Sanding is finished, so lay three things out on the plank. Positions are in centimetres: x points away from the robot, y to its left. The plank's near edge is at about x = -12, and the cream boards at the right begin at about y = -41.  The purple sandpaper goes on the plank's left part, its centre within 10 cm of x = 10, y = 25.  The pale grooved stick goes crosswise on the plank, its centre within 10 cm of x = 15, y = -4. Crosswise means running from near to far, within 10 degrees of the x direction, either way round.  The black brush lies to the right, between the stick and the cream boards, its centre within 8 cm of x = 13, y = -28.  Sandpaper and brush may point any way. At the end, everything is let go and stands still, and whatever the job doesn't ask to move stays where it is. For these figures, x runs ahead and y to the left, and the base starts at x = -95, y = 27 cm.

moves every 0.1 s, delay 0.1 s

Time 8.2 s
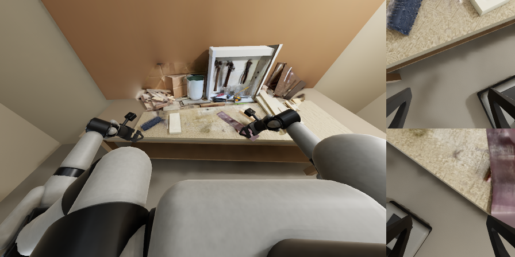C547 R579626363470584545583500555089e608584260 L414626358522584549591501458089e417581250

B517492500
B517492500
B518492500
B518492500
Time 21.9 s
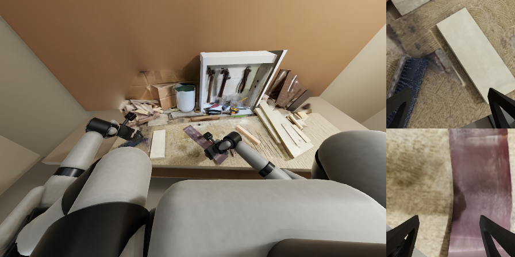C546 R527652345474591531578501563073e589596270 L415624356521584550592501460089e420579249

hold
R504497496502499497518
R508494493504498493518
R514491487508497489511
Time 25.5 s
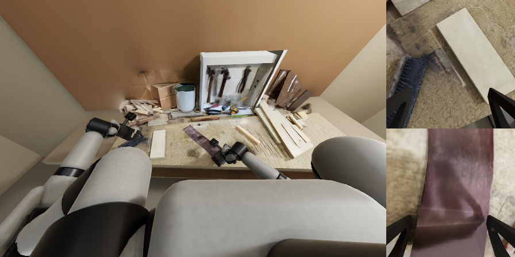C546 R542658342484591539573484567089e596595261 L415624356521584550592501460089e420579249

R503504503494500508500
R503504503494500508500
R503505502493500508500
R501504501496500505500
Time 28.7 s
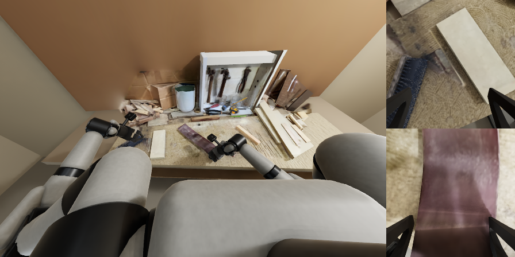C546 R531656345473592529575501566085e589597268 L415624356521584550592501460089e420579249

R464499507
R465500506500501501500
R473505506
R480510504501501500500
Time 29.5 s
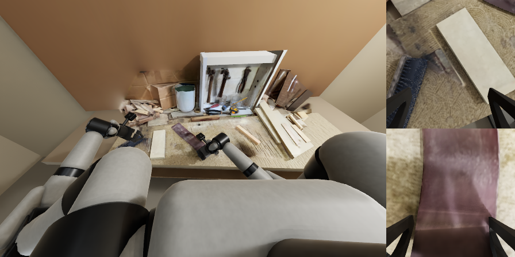C546 R517658348474592531577500564085e576601272 L415624356521584550592501460089e420579249

R497505498500500501514
R497503498500500501506
R497502498
R497503497
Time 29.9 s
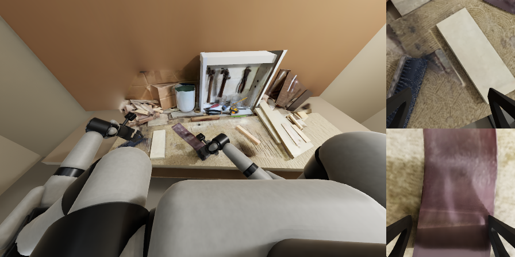C546 R517659348474591531577500564089e576601271 L415624356521584550592501460089e420579249

R497503497
R498502498
R498494499
R498486500
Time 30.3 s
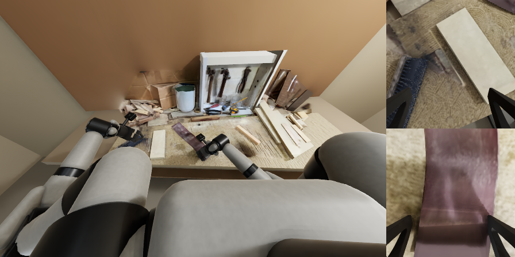C546 R517659348474591531577500564089e576601271 L415624356521584550592501460089e420579249

R499477500
R500473501
R500482501
R502493503
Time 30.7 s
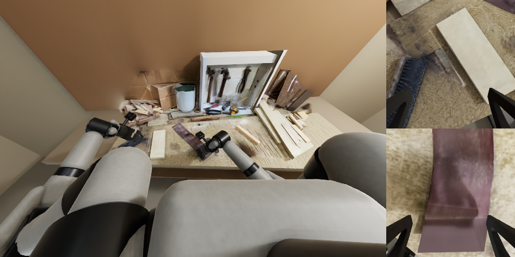C546 R516651347473591531577501564089e576601271 L415624356521584550592501460089e420579249

R502499502
R502499501
R502499501
R502499501
R502499502
R502499502
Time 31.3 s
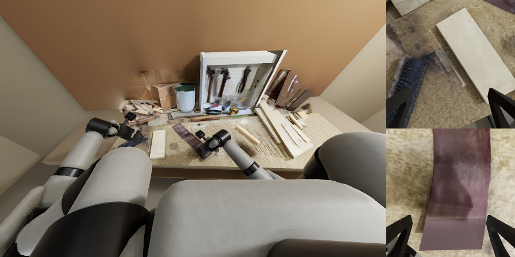C546 R516651347473591531577501564089e576601271 L415624356521584550592501460089e420579249

hold
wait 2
B506499500
B510499500
B515499500
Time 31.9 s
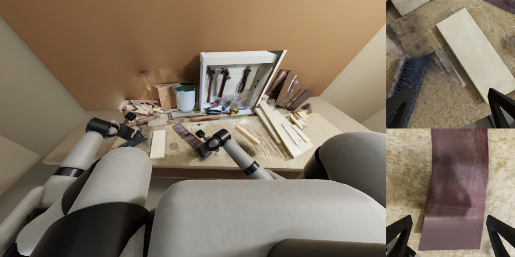C546 R516651348473591531577501564089e576601273 L415624357521584550592501460089e420579250

B518499500
B518499500
B518499500
B518499500
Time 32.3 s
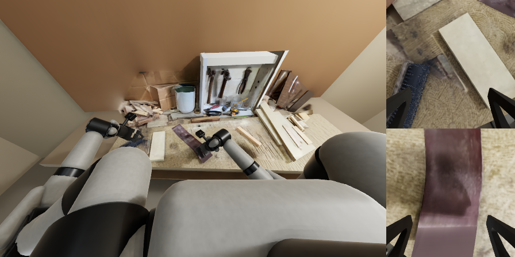C546 R515649349474591532578501562089e573599272 L414622360522584549591501458089e417577253

B518499500
B518499500
B518499500
B518499500
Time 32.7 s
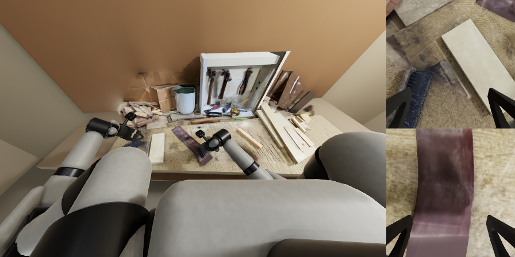C545 R517651349474591531578501563089e576601272 L416624359522584549591501459089e420579252

B518500500
B518500500
B518500500
B518500500
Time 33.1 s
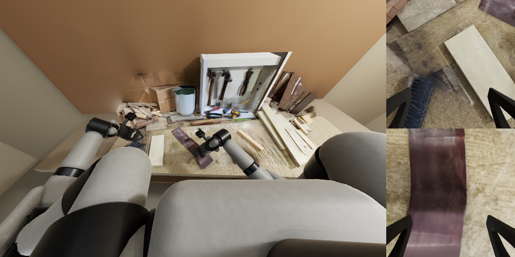C546 R514650348474591531578501563089e572600271 L413624358522584549591501459089e416578251

B518500500
B518500500
B513500500
B509500500
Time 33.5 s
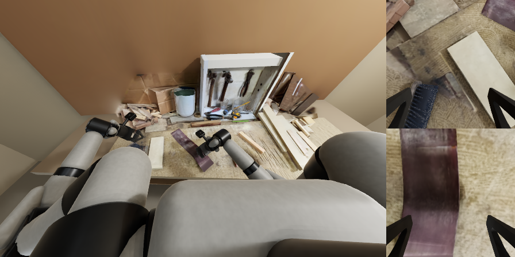C546 R517649350474591532578501562089e575598272 L415622361522584549591501458089e418576253

hold
hold
hold
R511499501
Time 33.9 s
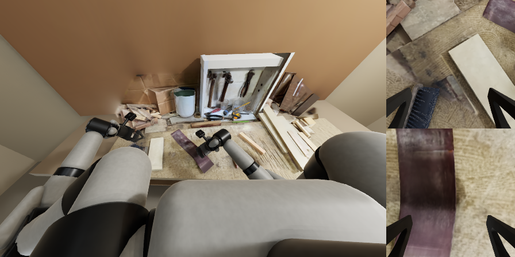C546 R516651347474591532578501562089e575600270 L415624358522584549591501458089e418578250

R522497503500501500500
R534495507501502500495
R535494507502501501495
R533495506502501501495
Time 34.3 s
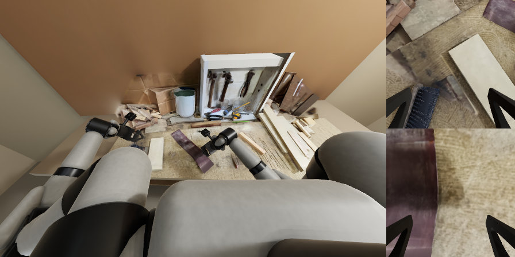C546 R526650348475591532580501561086e580599269 L415624358522584549591501458089e418578250

R533495505501501501494
R533494505501501501495
R535494505e528485496
R535495505501501501495e528484496
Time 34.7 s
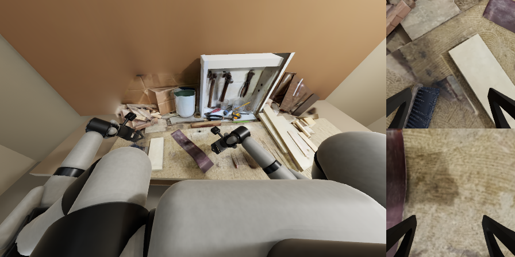C546 R541648351475591534581501559079e591594266 L415624358522584549591501458089e418578250

R536495506502501501495
R537495508503501500500
R533497504501501501500
R534499504
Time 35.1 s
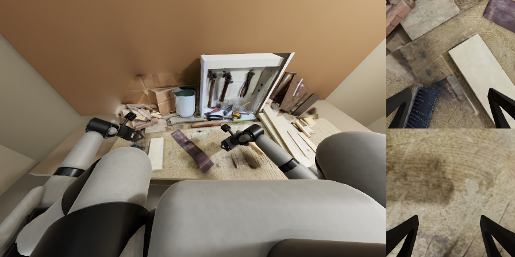C546 R556645355475589537583500556074e600589265 L415624358522584549591501458089e418578250

R534501503501501501500
R535502503501501501495
R536504502500501501495
R535505501500501501500
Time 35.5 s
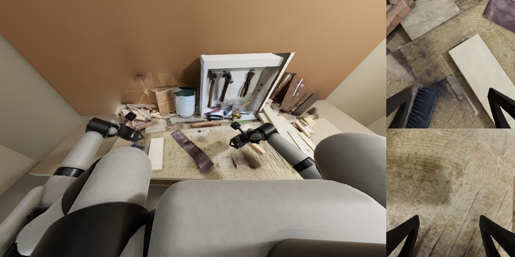C546 R568644357474588540584500555070e606585263 L415624358522584549591501458089e418578250

R535506502
R535507502500501500500
R535507502
R535507503500501501500
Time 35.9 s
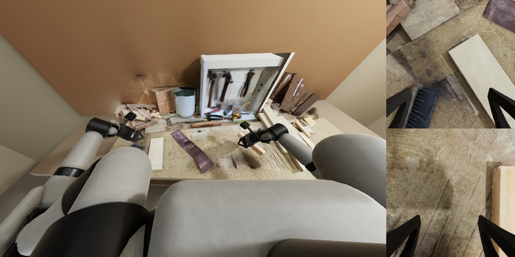C546 R583645360475588541585499553069e610580261 L415624358522584549591501458089e418578250

R533507503
R529506502500501500500
R521505502
R517503502501500500500
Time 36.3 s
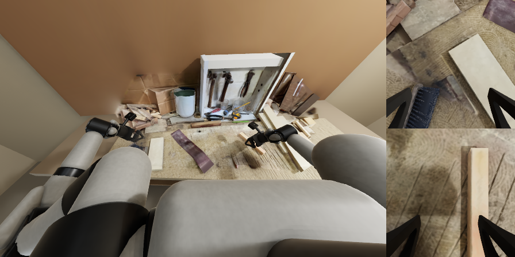C546 R596648361475588541586501551069e612577260 L415624358522584549591501458089e418578250

R515503502
R512501502
R510503501500500500500
R508501502
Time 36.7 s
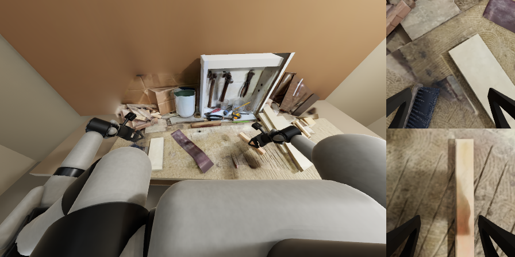C546 R600649361475587541586501551069e613577261 L415624358522584549591501458089e418578250

R508500503
R507499503
R507500502
R506500502
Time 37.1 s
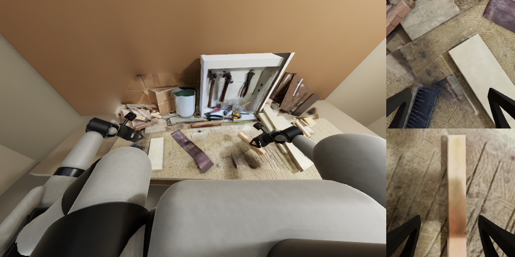C546 R604649362474587542586501551069e613576261 L415624358522584549591501458089e418578250

R503499501
R501498501
hold
hold
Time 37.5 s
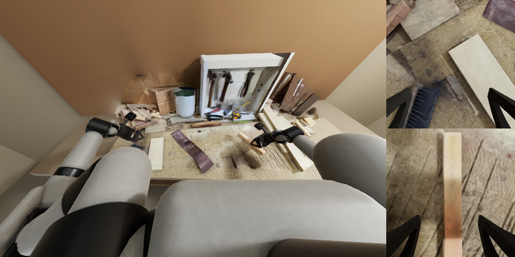C546 R605650362475587542586501550069e613576261 L415624358522584549591501458089e418578250

hold
hold
hold
R499508505
R497517510
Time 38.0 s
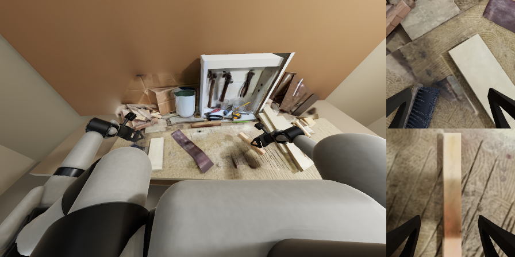C546 R605650362475587542586500551069e613576261 L415624358522584549591501458089e418578250

R495523508
R491524504
R496517501
R497510501
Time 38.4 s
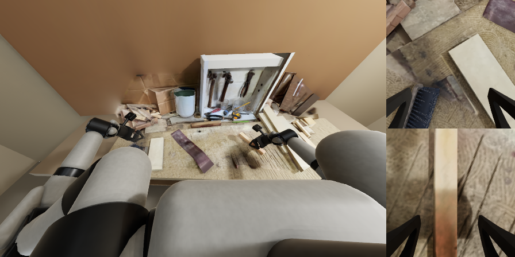C546 R606658364476588542586500551069e609579265 L415624358522584549591501458089e418578250

R496504502501500501492
R497503501500500501492
R497502499500500501485
R498502499500500501485
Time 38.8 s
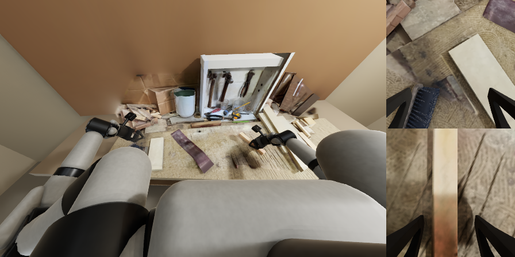C546 R605658365475587543586500551058e609580265 L415624358522584549591501458089e418578250

R498502499500500500485
R497502499500500500485
R498501499500500500485
R498501500500500501485
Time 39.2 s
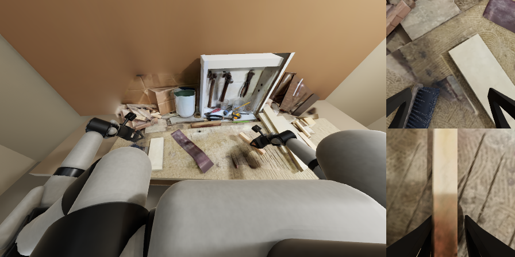C546 R605658365475587543586500551029e609580265 L415624358522584549591501458089e418578250

R499502499499500500485
R500501499500500500485
R499501500500500500492
R500501500500500500492
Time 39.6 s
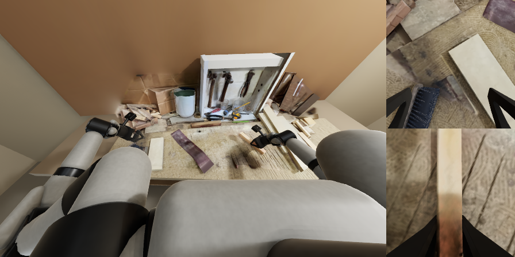C546 R605658365475587543586500551026e609580265 L415624358522584549591501458089e418578250

R499493499500500500492
R499484500
R499476500
R508471501
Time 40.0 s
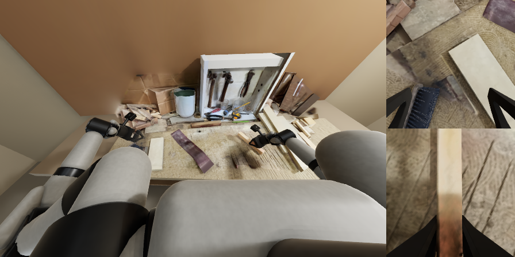C546 R602654365473587542586502552026e610579264 L415624358522584549591501458089e418578250

R507481501
R505494500
R503501498
R503501498
